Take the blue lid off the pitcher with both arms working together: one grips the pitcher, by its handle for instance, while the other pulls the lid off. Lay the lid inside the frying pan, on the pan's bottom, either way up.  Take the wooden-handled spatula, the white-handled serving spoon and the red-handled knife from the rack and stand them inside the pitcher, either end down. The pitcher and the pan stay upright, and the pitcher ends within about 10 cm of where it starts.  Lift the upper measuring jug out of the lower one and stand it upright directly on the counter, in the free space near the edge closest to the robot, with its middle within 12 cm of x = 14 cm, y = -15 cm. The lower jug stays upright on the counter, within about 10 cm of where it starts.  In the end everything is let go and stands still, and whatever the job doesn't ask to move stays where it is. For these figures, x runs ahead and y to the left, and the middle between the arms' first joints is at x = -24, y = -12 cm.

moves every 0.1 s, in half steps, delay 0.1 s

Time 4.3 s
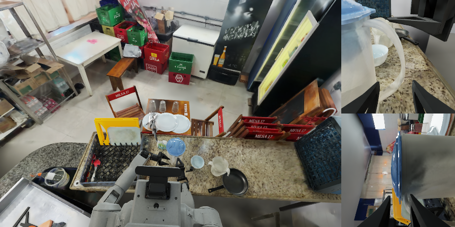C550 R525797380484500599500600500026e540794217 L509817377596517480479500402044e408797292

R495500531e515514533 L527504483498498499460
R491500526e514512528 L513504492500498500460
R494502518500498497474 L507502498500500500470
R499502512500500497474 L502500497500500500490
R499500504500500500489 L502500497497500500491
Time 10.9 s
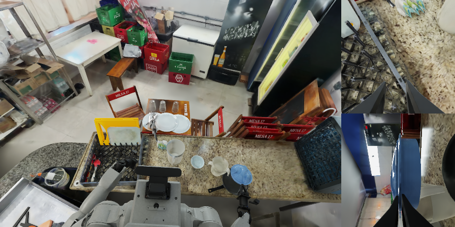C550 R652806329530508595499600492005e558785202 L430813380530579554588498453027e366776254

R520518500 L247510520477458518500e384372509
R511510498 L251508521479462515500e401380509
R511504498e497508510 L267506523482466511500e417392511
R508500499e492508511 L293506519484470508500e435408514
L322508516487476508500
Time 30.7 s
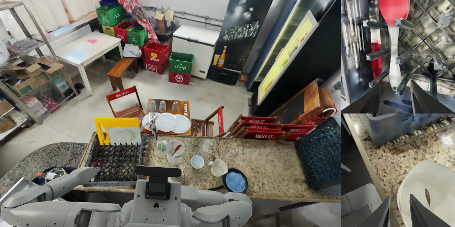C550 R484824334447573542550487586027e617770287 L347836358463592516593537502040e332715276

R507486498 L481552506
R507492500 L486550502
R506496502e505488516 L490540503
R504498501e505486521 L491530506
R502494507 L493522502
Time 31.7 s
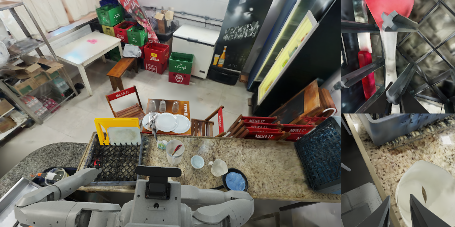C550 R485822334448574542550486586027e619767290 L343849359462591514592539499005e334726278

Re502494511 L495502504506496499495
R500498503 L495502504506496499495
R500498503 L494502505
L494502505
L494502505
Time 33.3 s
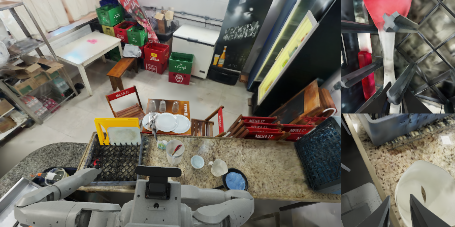C550 R485822334448574542550486585027e619767291 L342849360461591515592539502033e334725277

L500484500501500498510
L498482499
L497482498
L497488500
L500492500
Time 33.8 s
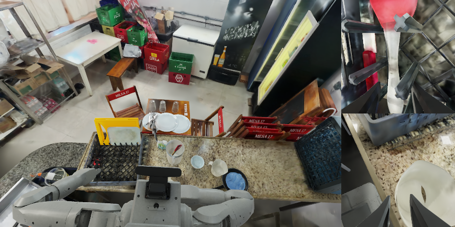C550 R485822334448574542550486585027e619767291 L341847360462591516592539501042e334724277

L500494500
L500496497
L498496499
L498496499
hold
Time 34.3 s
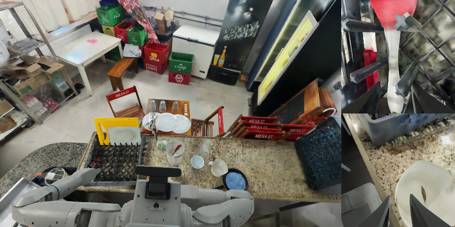C550 R485822334448574542550486585027e619767291 L342847359462591516592538501042e333724277

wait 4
L498506499
L497514498
L497518500
L497520500
L502520501
L503518500
L503514500
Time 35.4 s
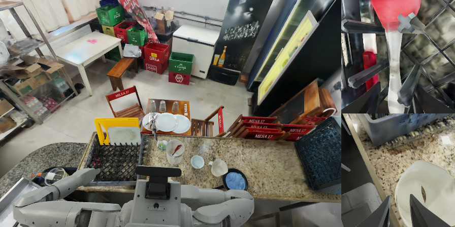C550 R485822334448574542550486585027e619767291 L341849360462591516592538502042e334725277

L502510501
L503508500
L503506500
L503504500
L503504500
L501504498
L503504500
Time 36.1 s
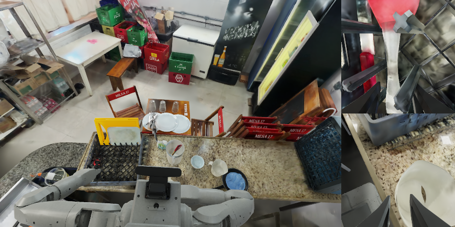C550 R485822334448574542550486585027e619767291 L341850360462591516592538502042e334726277

hold
hold
hold
hold
hold
L498500499500500500460
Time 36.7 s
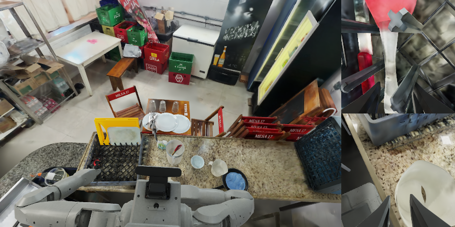C550 R485822334448574542550486585027e619767291 L341850360462591516592538502042e334726277

L498500499500500500460
L500500500500498500472
L499500502500498500478
L499500502500500500478
L497500500499500502478
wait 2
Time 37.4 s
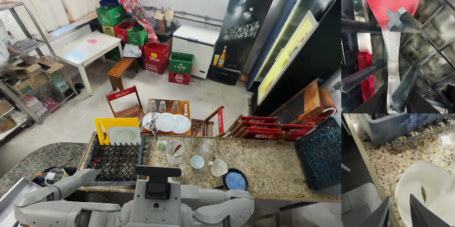C550 R485822334448574542550486585027e619767291 L341850360462591516592538502022e334726277

hold
hold
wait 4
R499470522502506507525 L497486500
R498442540505514514525 L494472501
R499404566509522522514 L493460500501500498490
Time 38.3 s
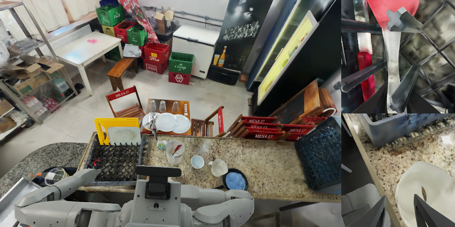C550 R485817337446571545554488583050e619766291 L341850360462591516592538502022e334724277

R497388575509526524500 L487450498
R496382574508528526500 L488430499504502491490
R492384571507526528500 L490414503506502485490
R492384571507526528500 L500410507512506484490
R491380573509526529500e460542500 L512414511518510486490
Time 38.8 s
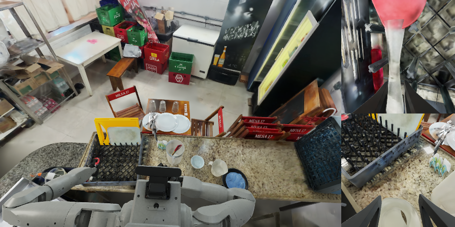C550 R486787359447555565575496566051e617768293 L340835360471594520596529502021e331711275

R490380572509526529500e444554499 L559432521526518485490
R487388568507528528500 L589442528531526488490
R482408551504520525500 L622454533537530487490
R484414548506516522500e427552511 L635460532538532488490
R491442536505512514500e438548497 L637460536541534488490
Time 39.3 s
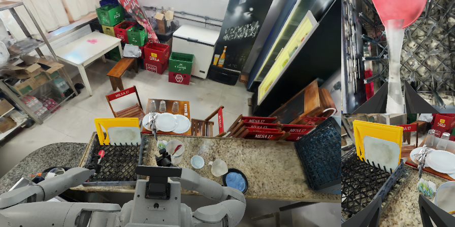C550 R484759376451537579587510549051e606777296 L361820370489584552597520489021e330700272

R496472519501510508500 L639460537541534488490
R484500495495500504500 L641462534541534488490
R496496502 L642464533541534488490
R502498504e478522479 L642464533541532488490
Re475526474 L641464534539532487490
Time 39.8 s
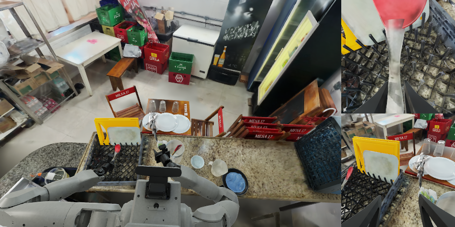C550 R484753380454535582589511545051e598782296 L394809381515558580592521468021e331709274

R495506496 L644462534541534485490
R488512489 L643460535542534486490
R498504499 L643460535542534486490
Re486514482 L632460537539530487490e536614512
Re483516480 L585472523524518491490e528578503
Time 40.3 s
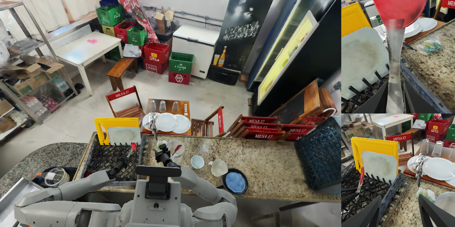C550 R484754379454535582589512545051e595785294 L428800389544525586582526450021e335729278

R497504498 L589474521527520490490e532584506
R495506496 L567494507518516496490
L584486514520518493490
L567478514518516493490
Re487512483 L579466524526520492490
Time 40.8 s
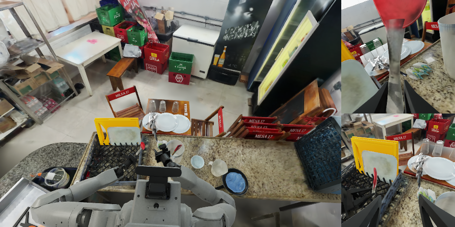C550 R483754379454535581588513545051e593787292 L446796392558507581576533443021e343746280

Re486514482 L556470521520514493490
L571470525525516493490
L558476515519514494490
L570470517519516494490
L570472519522516494490
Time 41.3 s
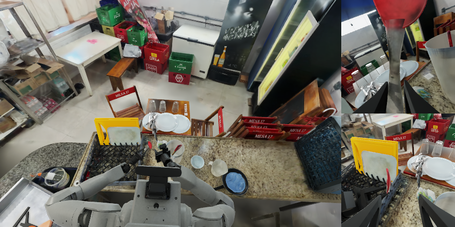C550 R483754379454535582589513545051e592788290 L460790398567489573571539441021e351758286

L554476517518514496490e540546520
L536482512509508494490e528532509
Re491508488 L516492502505504496490
Re491508488 L507494498
L504496498
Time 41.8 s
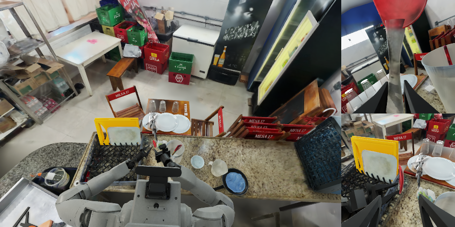C550 R483754379454535582589512545051e591789290 L468787401571480567568543440021e357765289

L502496497
L502496497
L502496497
L501496498
hold
R499506514
R498510530
R496514546
R491510553
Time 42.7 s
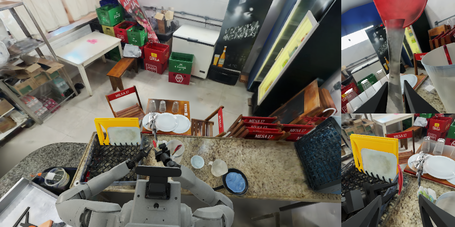C550 R483758383454537581588512545051e590789291 L468787401571480567568543441021e357765289

R483510550
R478510546
R478508536
R483504527
R490500517502500504460
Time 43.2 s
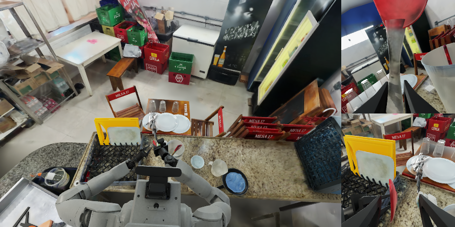C550 R479761394454536581589512545051e586789296 L468787401571480567568543441021e357765289

R495498511502500504460
R498498503502500501463
R500498503500500500476
R500496503500502500476
R500496503500502500476
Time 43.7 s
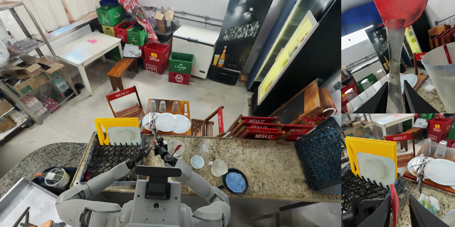C550 R478761395453535581588513545025e585789297 L468787401571481567568543440021e357765289

R500496503
R500496503
hold
hold
hold
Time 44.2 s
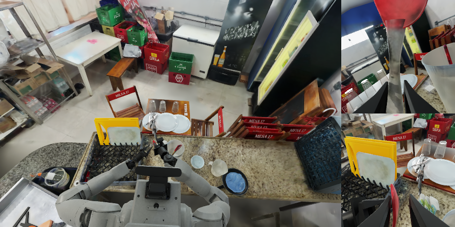C550 R478761395453535581588513545025e585789297 L468787401571481567568543441021e357765289

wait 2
L501500498500500500525
L500502497500500500525
L498502499500500500521
L497502500500500500505
R523480482505492494490 L475506479
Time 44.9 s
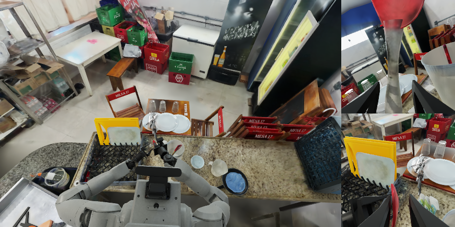C550 R478761395454535581589513545025e588787297 L468787401572481567567544441044e356763288

R545460466508484489490 L452512457498498499500
R585442458512480484490 L417526441489492505489
R570462482508490489490 L436526458488494506489
R581460475508486486490e621416494 L429524455486492505494
R552474476503490490490e593428501 L451510472492494501500
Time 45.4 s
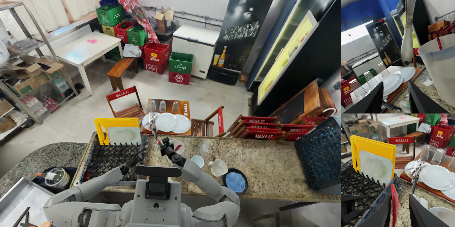C550 R491752390448534578584504554025e604778296 L454792391569486571569542441033e347754281

R589474491503492492490e619406480 L439512472482486504500
R578482505505498494490 L443514480481486506500
R610486519505500494490e600414455 L425516477476482509500
R575500510 L438514479478484509500
R584510514e571432458 L423516476471480509500
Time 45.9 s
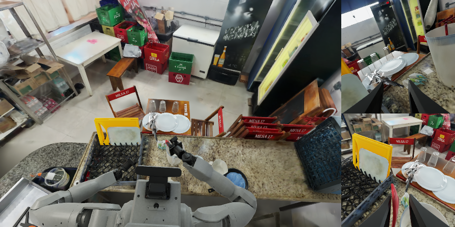C550 R506746389445534576581500559025e621764292 L439795385560501580575534444033e339740276

R559510511 L436514483477484508500
R573516516496502495490 L424516479472480507500
R546510509 L436512483477482508500
R527540517492502494490 L422516478471478509500
R513538517492502494490 L439512482477484508500
